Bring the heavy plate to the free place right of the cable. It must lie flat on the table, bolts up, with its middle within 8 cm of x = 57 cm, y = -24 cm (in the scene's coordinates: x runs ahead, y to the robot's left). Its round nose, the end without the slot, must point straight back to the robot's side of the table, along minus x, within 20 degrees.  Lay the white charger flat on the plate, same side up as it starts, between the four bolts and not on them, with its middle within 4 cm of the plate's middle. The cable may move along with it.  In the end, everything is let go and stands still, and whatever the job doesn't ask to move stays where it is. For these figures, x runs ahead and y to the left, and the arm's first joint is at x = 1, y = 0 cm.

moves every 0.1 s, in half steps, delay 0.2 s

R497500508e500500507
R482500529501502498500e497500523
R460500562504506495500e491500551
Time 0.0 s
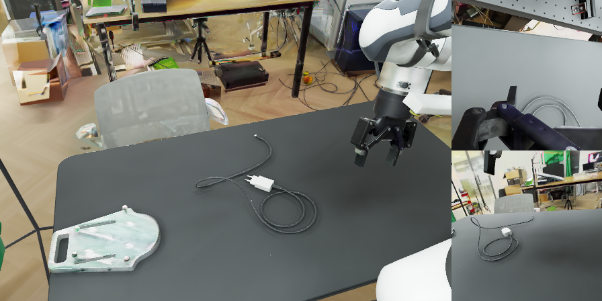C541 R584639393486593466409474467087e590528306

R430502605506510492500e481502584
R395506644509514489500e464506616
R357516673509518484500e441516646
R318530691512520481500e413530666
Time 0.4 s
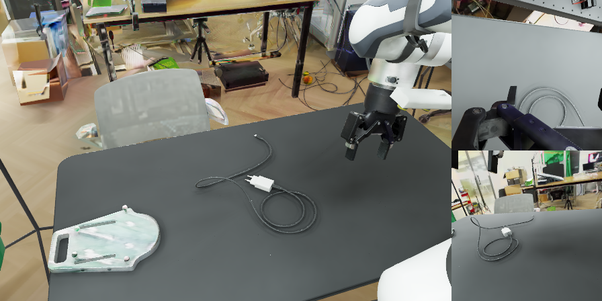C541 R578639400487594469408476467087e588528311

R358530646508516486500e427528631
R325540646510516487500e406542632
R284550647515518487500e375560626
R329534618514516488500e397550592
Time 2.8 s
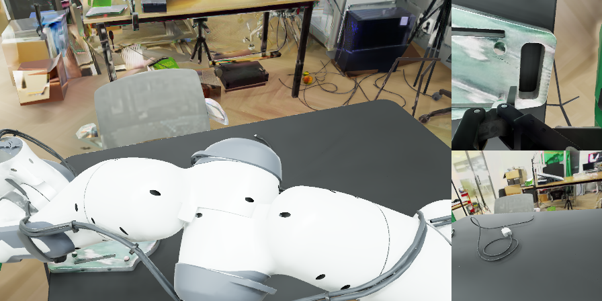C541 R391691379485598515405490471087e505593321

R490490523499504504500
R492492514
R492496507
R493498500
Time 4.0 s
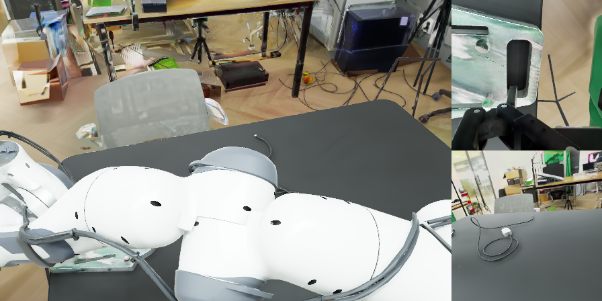C541 R387691380483597516405488472087e505597321

R504498498
hold
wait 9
R506502499500500497460
R510506500501502496460
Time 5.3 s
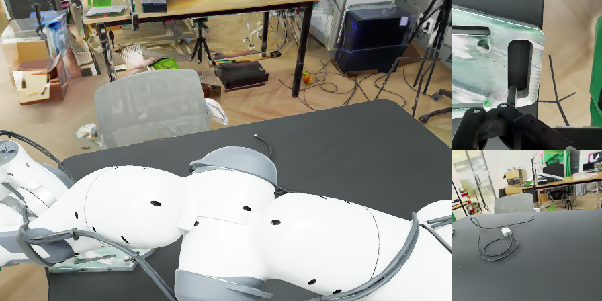C541 R388691380483597516405488472087e505597321

R516522502501502488460
R522534504502504484461
R517546508503504482471
R507552513507502485481
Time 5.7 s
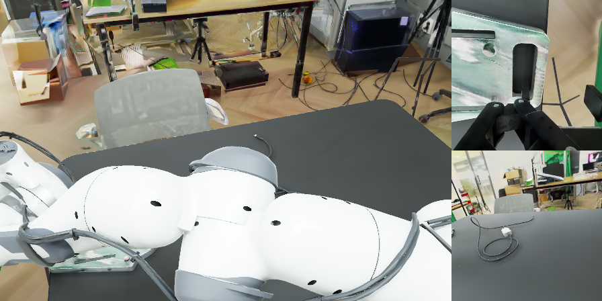C541 R390692380486598515404491473058e505597322

R499554517509502489491
R494550521508500493500
R491542521508500496500
R491536521507500498500
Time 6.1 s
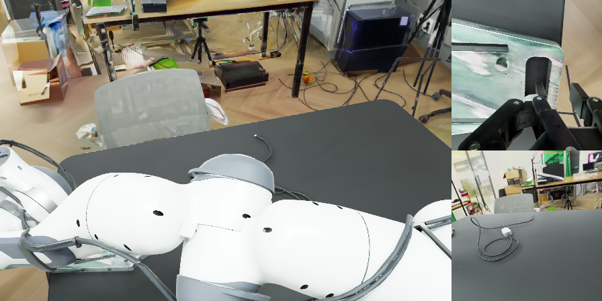C541 R393697379495599514403498475034e504602323

R491532518507500500500
R491530518507498500500
R491526516507498500500
R491524516506498502500
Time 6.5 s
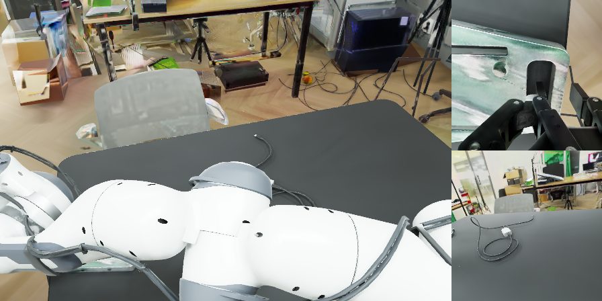C541 R393701379496599515403500475034e504607325

R493524515
R493522515
R493518515e505534516
R491516516
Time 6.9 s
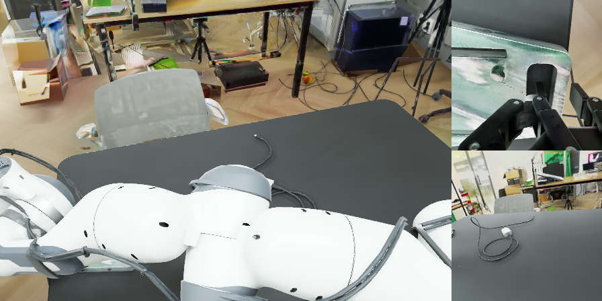C541 R393703379496599515403500475034e504609325

R491514516e505532516
R490514513
R490514513
R493512512
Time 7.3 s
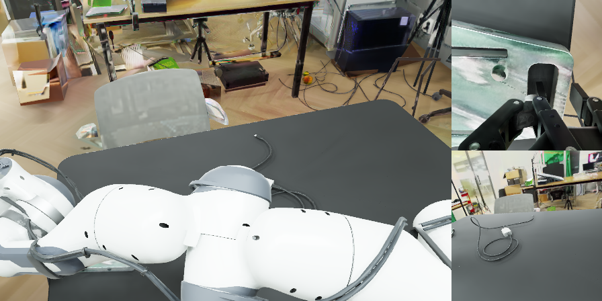C541 R393703380496599515403500475034e504610326

R494510511
R494504508e503516510
R492500504e502510507
R494498501
